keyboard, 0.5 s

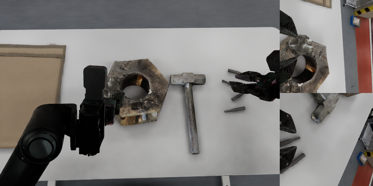R 358 816 429, -47 71 53, 75 0 66, 31. L -81 707 328, 6 71 71, 100 -1 -7, 45. Camera 864, 2 91 42, 100 -2 0

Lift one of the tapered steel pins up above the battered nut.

R> a6 f19 w5 x1
